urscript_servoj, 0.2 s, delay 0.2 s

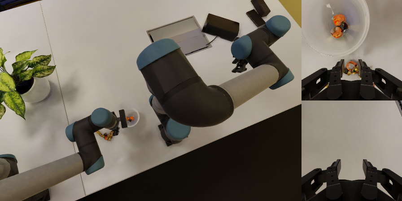R joints -356 -94 114 -110 -90 -140, 177 -843 221, 0 -1 -100, 83 -56 0, 46. L joints -175 -67 110 -134 -90 13, 160 -124 51, 0 -1 -100, -99 17 0, 30. Camera -19 -266 941, 26 -11 -96, -39 -92 0
servoj([-6.2072, -1.6465, 1.9874, -1.9159, -1.5735, -2.4455]) # right
rq_move(118) # right
servoj([-3.0570, -1.1713, 1.9273, -2.3301, -1.5706, 0.2205]) # left
rq_move(164) # left

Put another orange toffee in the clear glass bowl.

servoj([-3.0534, -1.1311, 1.9669, -2.4061, -1.5704, 0.2238]) # left
